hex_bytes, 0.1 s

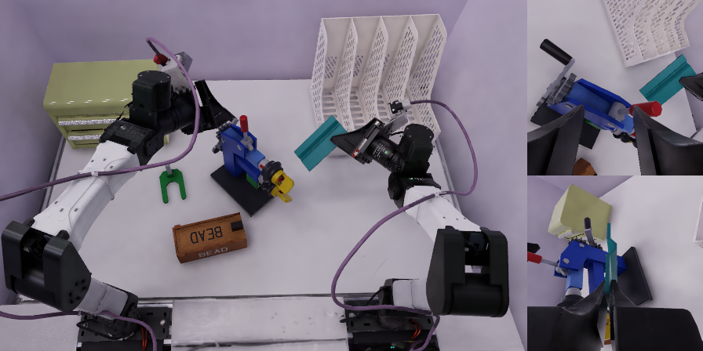R 194 747 545, -63 17 75, 54 80 27, 3. L -87 676 553, 56 41 72, 77 -57 -27, 50. Camera 952, 2 86 51, 100 -2 0

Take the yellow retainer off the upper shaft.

85283C83A77A8996ECFFF84B7D78818D57B16D66BB
